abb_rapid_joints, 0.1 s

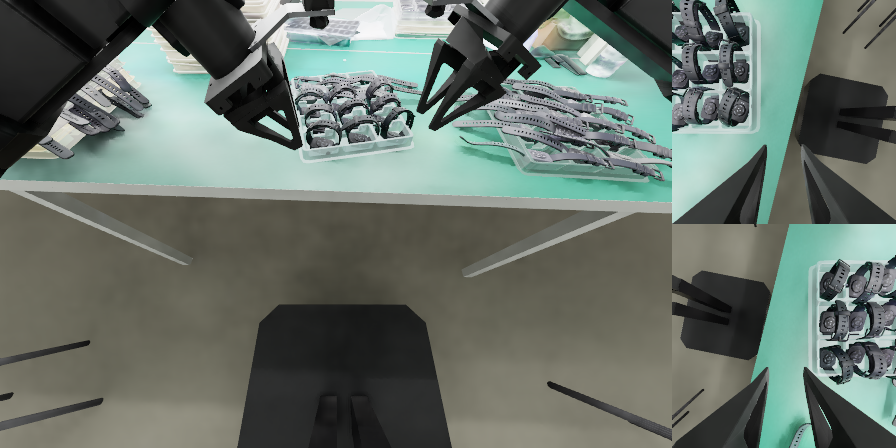R joints -84 42 69 -101 -105 41 89, 488 -113 107, -8 41 -91, 98 20 0, 39. L joints 80 -42 -62 122 95 0 -88, 449 82 105, 8 -41 -91, -98 -19 0, 38. Torso joints 200. Base. Camera 217 24 263, 49 0 -87, 0 -100 0
T_ROB_R: MoveAbsJ [-83.7,42.3,68.5,-101.0,-104.8,41.4,89.1], vmax, fine, tool0;
T_ROB_R: g_MoveTo 39.0;
T_ROB_L: MoveAbsJ [79.5,-41.6,-61.6,121.6,94.5,0.1,-87.5], vmax, fine, tool0;
T_ROB_L: g_MoveTo 38.3;
Set_torso [200.0];
Set_base [0.0,0.0,0.0];

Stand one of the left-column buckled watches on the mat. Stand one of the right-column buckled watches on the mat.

T_ROB_R: g_MoveTo 38.7;
Set_base [9.8,-0.3,0.0];
